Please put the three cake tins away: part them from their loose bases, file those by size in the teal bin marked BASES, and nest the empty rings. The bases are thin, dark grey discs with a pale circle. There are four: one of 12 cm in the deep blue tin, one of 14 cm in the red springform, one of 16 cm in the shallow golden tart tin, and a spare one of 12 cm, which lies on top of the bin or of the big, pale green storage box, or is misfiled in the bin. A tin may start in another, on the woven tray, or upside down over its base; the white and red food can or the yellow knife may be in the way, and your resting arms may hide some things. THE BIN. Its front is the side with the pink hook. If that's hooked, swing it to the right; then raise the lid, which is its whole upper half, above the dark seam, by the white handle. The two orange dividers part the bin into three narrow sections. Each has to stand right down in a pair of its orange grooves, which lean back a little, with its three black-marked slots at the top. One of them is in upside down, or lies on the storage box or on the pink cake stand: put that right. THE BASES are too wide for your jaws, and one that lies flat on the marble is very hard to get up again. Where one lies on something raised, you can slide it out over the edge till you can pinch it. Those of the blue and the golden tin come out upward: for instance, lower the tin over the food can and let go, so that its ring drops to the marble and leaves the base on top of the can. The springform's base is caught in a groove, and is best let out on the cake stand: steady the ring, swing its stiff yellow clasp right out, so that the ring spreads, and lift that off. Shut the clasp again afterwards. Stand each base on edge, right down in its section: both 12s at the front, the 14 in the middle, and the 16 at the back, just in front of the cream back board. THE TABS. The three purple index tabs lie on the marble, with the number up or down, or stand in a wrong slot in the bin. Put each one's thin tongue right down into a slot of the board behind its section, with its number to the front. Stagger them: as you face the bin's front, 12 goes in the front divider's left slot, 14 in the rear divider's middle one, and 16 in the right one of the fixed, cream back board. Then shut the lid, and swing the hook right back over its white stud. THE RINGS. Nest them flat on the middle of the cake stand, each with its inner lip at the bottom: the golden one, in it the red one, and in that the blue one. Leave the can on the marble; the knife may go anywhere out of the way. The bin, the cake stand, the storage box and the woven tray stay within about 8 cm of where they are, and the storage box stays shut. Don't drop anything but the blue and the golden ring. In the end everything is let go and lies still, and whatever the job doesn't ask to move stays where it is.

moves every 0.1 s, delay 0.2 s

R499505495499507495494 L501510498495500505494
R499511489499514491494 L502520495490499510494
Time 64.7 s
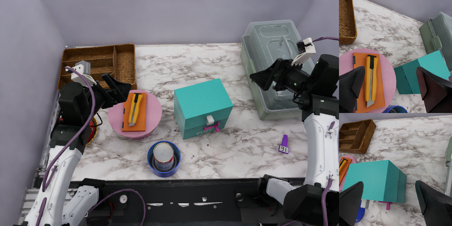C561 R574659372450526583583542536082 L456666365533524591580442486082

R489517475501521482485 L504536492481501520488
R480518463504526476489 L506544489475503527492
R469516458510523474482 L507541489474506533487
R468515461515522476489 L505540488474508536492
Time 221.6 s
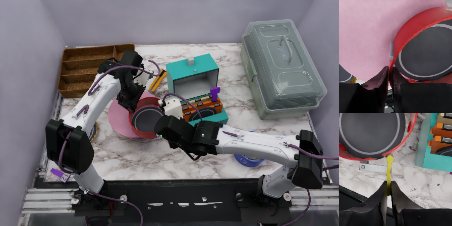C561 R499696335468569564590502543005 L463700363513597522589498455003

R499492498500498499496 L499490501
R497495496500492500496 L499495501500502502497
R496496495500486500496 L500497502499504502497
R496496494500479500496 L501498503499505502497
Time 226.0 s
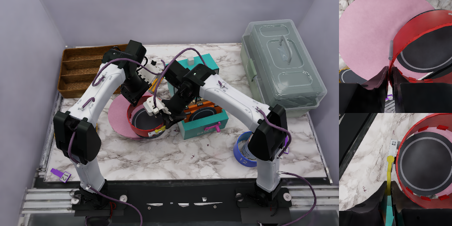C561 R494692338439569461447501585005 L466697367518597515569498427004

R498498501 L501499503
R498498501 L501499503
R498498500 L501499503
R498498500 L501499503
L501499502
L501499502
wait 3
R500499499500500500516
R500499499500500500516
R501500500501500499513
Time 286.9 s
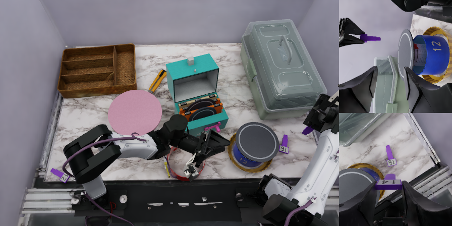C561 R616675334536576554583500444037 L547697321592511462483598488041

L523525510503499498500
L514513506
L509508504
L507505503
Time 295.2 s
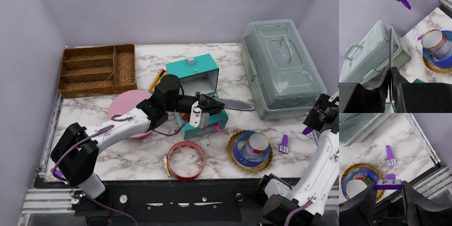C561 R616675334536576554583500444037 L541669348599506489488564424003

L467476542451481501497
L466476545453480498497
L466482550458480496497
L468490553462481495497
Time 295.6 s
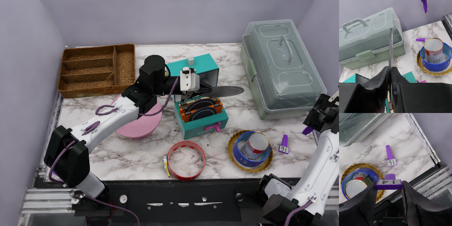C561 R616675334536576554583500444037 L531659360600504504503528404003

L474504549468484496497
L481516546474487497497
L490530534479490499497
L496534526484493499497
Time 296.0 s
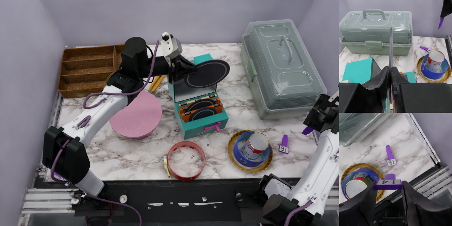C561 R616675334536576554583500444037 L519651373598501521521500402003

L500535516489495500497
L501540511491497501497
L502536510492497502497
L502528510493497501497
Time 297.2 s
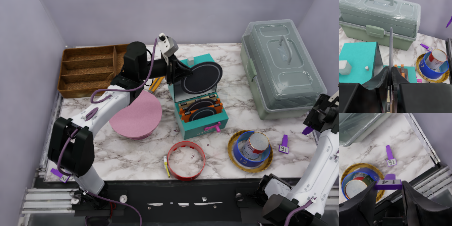C561 R616675334536576554583500444037 L518664380596505526527484405003

L500498499
L500498499
L500498499
L500498499
L500498499
L500498499
L500498499
L500498499
hold
L498501499
L497504499
L498508498501500499497
L498512498
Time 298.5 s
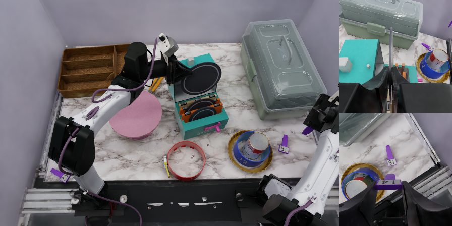C561 R616675334536576554583500444038 L517665381596506528528482406003

L499513497
L500511498
L501510498
L501511498
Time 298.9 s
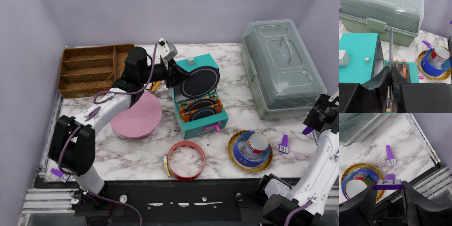C561 R616675334536576554583500444038 L517670380596506528528481406003

L502513497
L502515497
L503515498
L503516498
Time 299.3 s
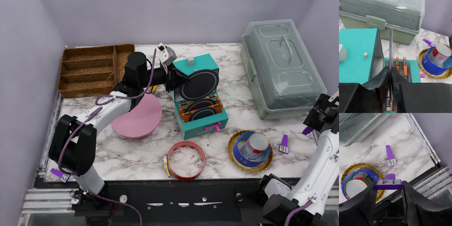C561 R616675334536576554583500444038 L516674379596505528528482406003

L503518499502500499497
L504522498
L505528498
L506531497
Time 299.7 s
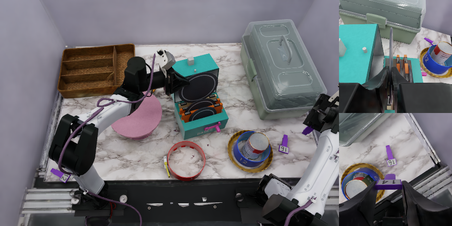C561 R616675334536576554583500444038 L516678379596504528529484406003

L507534496
L507535495
L507535495
L506533495
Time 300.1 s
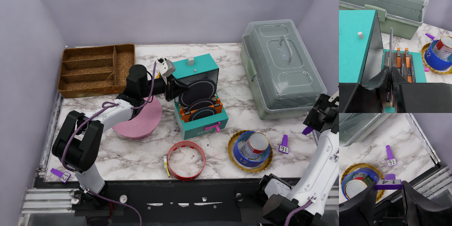C561 R616675334536576554583500444038 L516687378596505528529482406003

L506531494502500500497
L506530494501500500497
L505522495
L504516497
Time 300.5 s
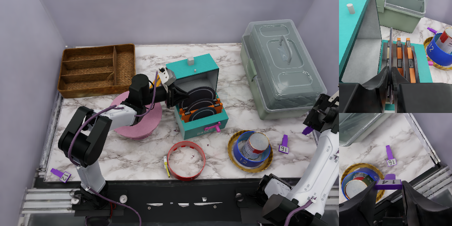C561 R616675334536576554583500444038 L517697376596505529529482406003

L503511498
L502508498
L502508498
L502508498
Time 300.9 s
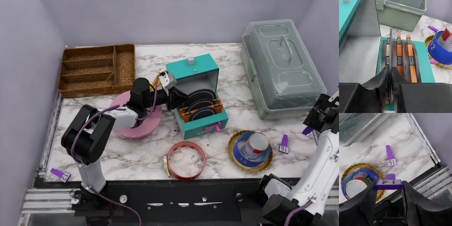C561 R616675334536576554583500444038 L517699376596504529529482406003

L502508498
L502507499
L501505499
L501501499
hold
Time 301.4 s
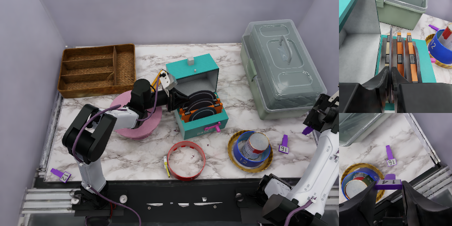C561 R616675334536576554583500444038 L517701375596505529529481406003

hold
hold
hold
L500499500500501500514
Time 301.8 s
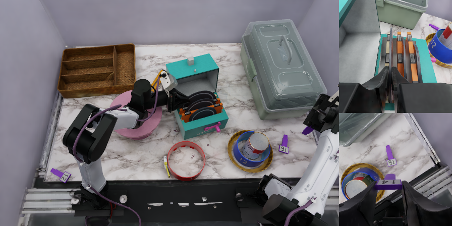C561 R616675334536576554583500444038 L518702375596505529529482406003

L500499500500501500510
L500499500500500500509
hold
hold
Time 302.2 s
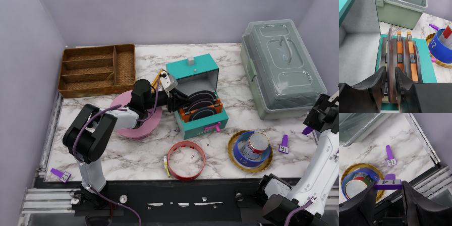C561 R616675334536576554583500444038 L518702375596505529529482406013

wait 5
R483500502503499507490 L494493498499501501500
R466501504506498514490 L488487496498502501500
R442499505511497526490 L481477496500501501500
R423498505514495536490 L476466496504500500500
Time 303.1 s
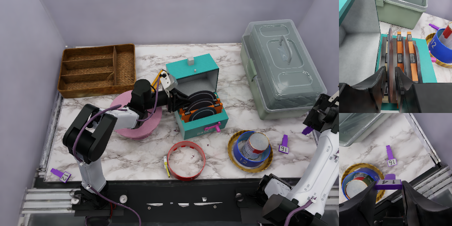C561 R616675334535576554583501444038 L518702375596506529529481406013

R418497503514497545490 L476462492511500500506
R418498502512498550490 L479466486516500500506
R423497502508499553490 L485474470523504500512
R424495503506498555490 L488479460529506500508
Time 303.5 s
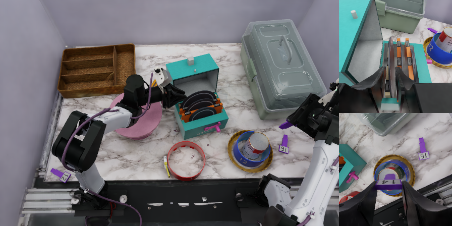C561 R598673336513573567581532450037 L512691374596502529529488405016

R427491502502495555490 L492477451537507499513
R429488502501493555490 L495470447544508497508
R432485503498488553490 L498467444548509495513
R434484502496484552490 L498466446550509494509
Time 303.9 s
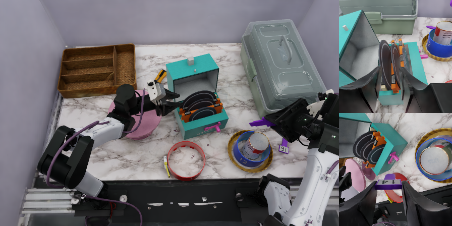C561 R578673336479567571557568453037 L508686363597496525526512404030

R436483501491479549490 L496470447547507493511
R438483500489475546490 L495472447545507493506
R439484499485471541490 L496475450538506492500
R441485497483468537490 L496477455532506493500
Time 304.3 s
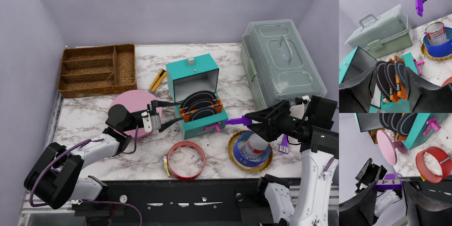C561 R560672337442552563528585455037 L508678346598483511518551416043

R444486496483468530490 L504478467525506493500
R447487495484469525490 L511479476519506494500
R456492494487476517490 L517490486511505497500
R464494491491482512490 L520499492504504500500
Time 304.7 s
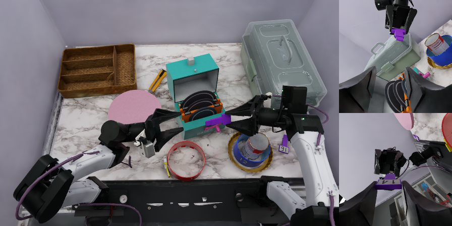C561 R543671338413537532515582445037 L508670332597474496517574435045

R479494492494489508490 L515501499
R489495493496494506490 L509500504
R496497495496496504490 L504499507
R497498495497496504490 L503499508
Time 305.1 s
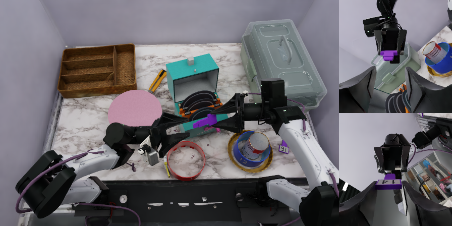C561 R533671337406531514517580442037 L512669327596474488514579440045

R498499493497496503490 L503499508498498500500
R498499493497496503490 L503499508498498500500
R498499494497497503490 L502500507498498500500
R498500495497497502490 L501500505
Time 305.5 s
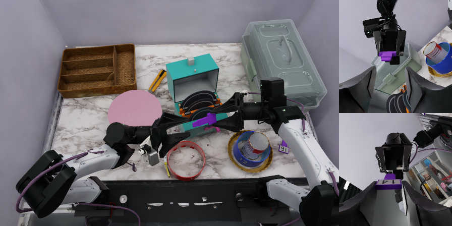C561 R532670337405529514516580442038 L513669328596474488514579440045

R499501497 L500501503
L500501502
L500501502
hold
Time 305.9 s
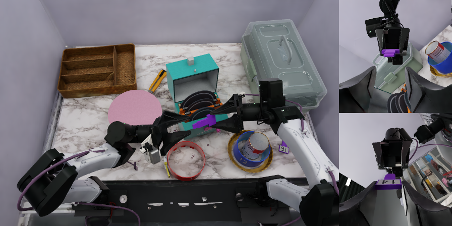C561 R532670336404527510516578440038 L513669329596473489515579440045

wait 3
L506494500500503499500
L513487501501505497500
L517487501500505498500
L517490498500504498500
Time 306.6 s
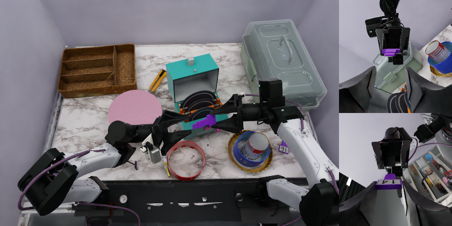C561 R532670336404527510516578439038 L514668330596473489515578439045

L515493492501504499500
L515496493
L514500494
L513502494499501501500
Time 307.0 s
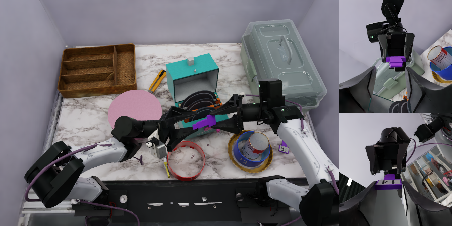C561 R532670336404528510516578439038 L519665330595472486514578439045

L509503495
L505501497
L502500499
L501500498
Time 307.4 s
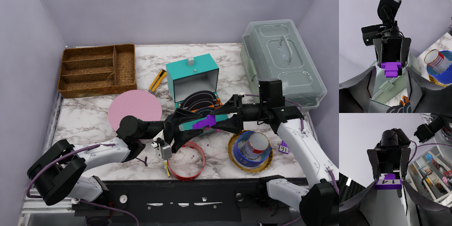C561 R532670336404528510516578439038 L523666329595473485512577437045

L501499498
L501499498
L501499498
L501499498
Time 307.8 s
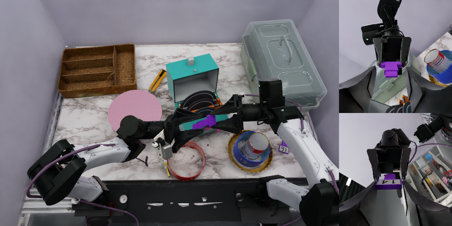C561 R532670336404528510516578439038 L523666329595473485512576437045

hold
hold
hold
hold
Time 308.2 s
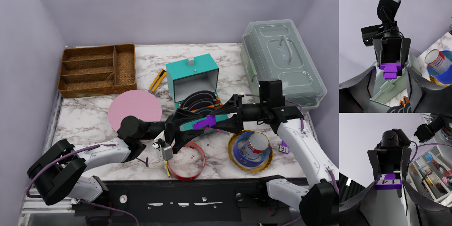C561 R532670336404528510516578439038 L523666329595473485512577438045

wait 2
L500500500500500500460
L500500500500500500460
L500499500500500500466
L500500500500500500481
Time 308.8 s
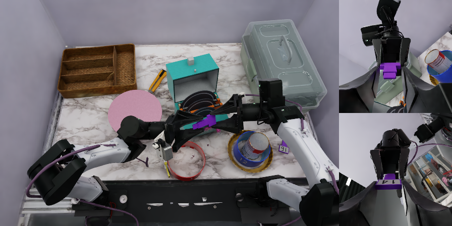C561 R532670336404528510516578440038 L523666329595473485512577438027

L500500500500500500481
L500499500500500500481
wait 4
R500500500500501500520
R500500500500501500520
R500500500500501500519
hold
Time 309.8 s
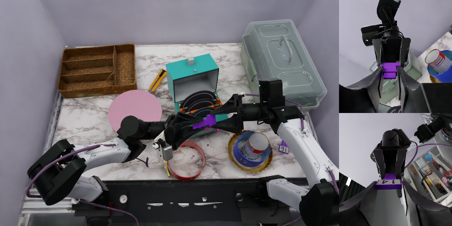C561 R532670336404528510516578440046 L523666329595473485512577438020

hold
L499499499
L499499499
R500502500 L499499499
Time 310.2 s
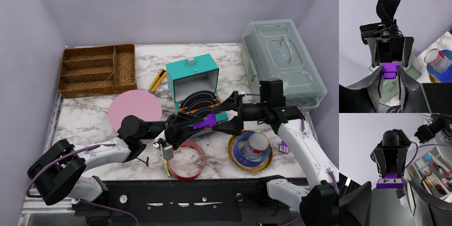C561 R532669336404528511516579440057 L523666329595473485512577437020

R500503499
R500503499
R500503499
R500502499
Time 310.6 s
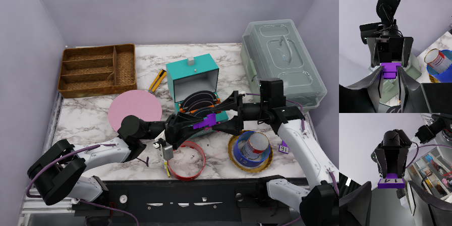C561 R532669336404527511516579440057 L523666329595473485512577437020

hold
hold
hold
hold
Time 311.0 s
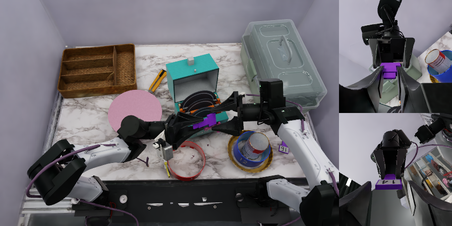C561 R532670336404527511516578440057 L523666329595473485512577438020

hold
hold
R510496493501497500500 L490504500498500500490
R521492486501496500500 L481507501497501500490
R530489488501497499500 L475510506486498501490
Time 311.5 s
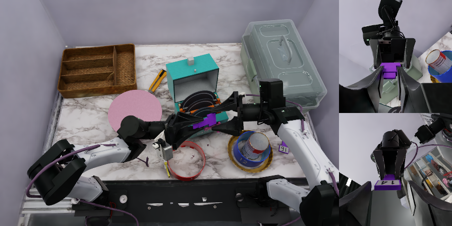C561 R532670336404528511516578440057 L523666329595473485513578438020

R535485492500498499500 L475511510476495501490
R528491496501502492500 L481508513465494500490
R521497498502506484500 L486507518458492499490
R514499499506508476500 L494507526451492497490
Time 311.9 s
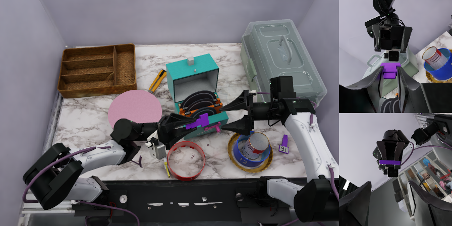C561 R541668337406532514518578441057 L517667329595471490514571431020

R512499504510509470500 L499509530446492497490
R508499510514510467500 L503511531443493495490
R505502513515510466500 L505510530442494493490
R502504516517512468500 L506505529444494489490
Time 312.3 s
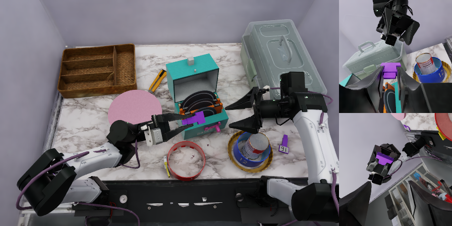C561 R545668337416549524530578445057 L515667334594467508521539410020

R504502521522515470500 L507504526445494487490
R504496526527519475505 L508505525445494485490
R504489529532521480505 L508506524446494483490
R503486531535524487505 L508504525447493481490
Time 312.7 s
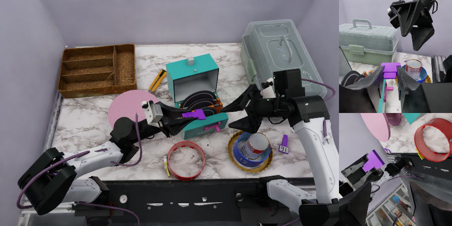C561 R544670338436567537551574455057 L516669340590469531529489405020

R503487531536526493500 L508504525448493479490
R503485531536528501500 L508503526450492476490
R503479532536529508500 L507502526451491474490
R504474531535530516500 L507502526453490472490
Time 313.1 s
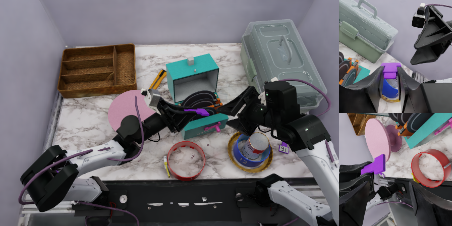C561 R542669339451560564557577471062 L518670345582474550529442423019

R504470530534530522500 L507501526454490471490
R505470527530530527500 L507500527457489469490
R506470525528529530500 L507500528459488468490
R505473522522525529500 L508502528464488469490
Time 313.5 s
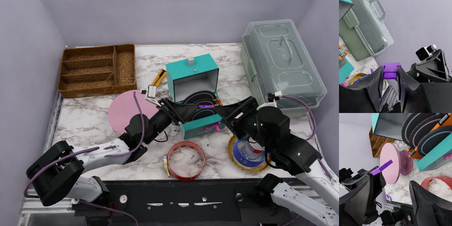C561 R541671343462534586546588486062 L520671351571481568516411458019

R503478519518521527500 L509502527468489471490
R503482519511515519500 L510502522477492478490
R501488519507510511500 L510502517484494485490
R501489515504507506500 L507500510491497491490
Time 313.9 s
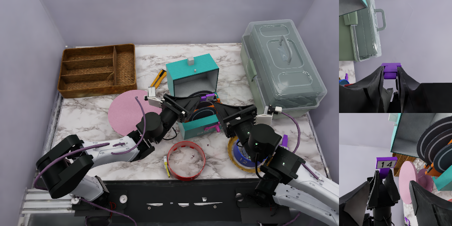C561 R539671347473511596525597496062 L522672358559489580493401491019

R502492510503505504500 L506499506495499495490
R503493506502504503500 L505499504497500497490
R504494505502503503500 L505499503
R504495505501503502500 L506499502
